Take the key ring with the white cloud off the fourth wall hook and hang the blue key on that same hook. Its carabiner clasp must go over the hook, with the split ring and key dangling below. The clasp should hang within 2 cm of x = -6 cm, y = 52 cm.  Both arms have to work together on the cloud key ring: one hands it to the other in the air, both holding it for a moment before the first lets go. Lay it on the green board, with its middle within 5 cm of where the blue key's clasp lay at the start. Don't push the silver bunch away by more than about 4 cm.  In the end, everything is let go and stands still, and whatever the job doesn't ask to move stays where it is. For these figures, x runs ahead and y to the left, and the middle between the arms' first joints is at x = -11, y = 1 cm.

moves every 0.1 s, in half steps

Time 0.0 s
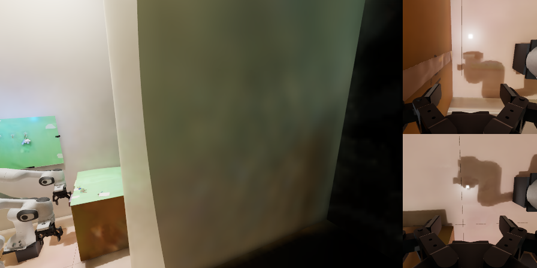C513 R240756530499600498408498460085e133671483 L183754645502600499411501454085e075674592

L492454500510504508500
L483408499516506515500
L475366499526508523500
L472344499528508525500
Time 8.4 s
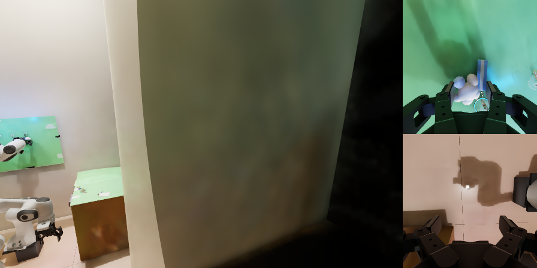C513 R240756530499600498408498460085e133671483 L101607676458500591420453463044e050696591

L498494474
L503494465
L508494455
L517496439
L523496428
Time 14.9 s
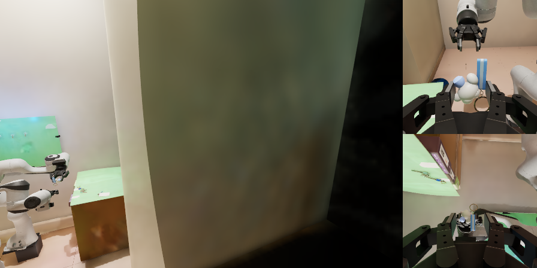C513 R228676565460530586410504457042e143671469 L212675603537531412408500461044e086668600

R489454550530502518500 L544494447470496484490
R489454548529502517500 L544494447471496483490
R491470535521502514500 L529498458481498485490
R491476529518502511492 L523500463484498485490
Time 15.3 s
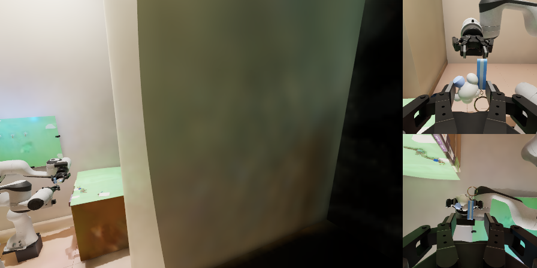C513 R227669571458517589410504457041e144671468 L218674598540517410409497460044e086667601

R494478527517502509492 L521498467484498485490
R494478527517502509494 L520496468485498487490
R493482525515502508500 L518498470488498487490
R493486522514502506500 L516500470491498487490
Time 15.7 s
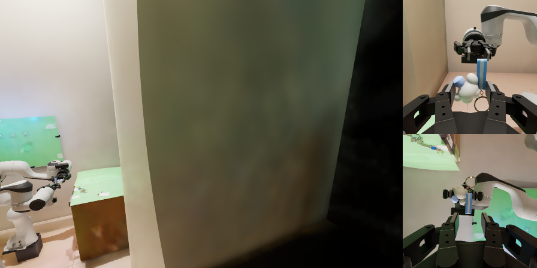C513 R226665574457509590410503457034e145671468 L222673596541508409409496459044e087667602

R495488521513502505500 L514500471491498487490
R495488521513504505500 L513500472492498488490
R495488521511504503500 L511500474492498488490
R493492519511504503500 L510500475495498488490
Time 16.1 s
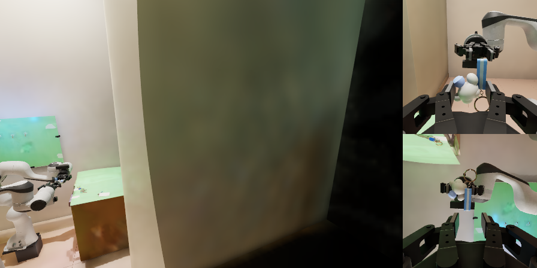C513 R226663576457504590410503457034e146671467 L224673594542503409409496458044e088667603

R495496515508502500500 L507500478496498490490
R494500511506502500500 L504502480499498490490
R497502508 L501502483500500492490
R497502508 L499502484502500490490
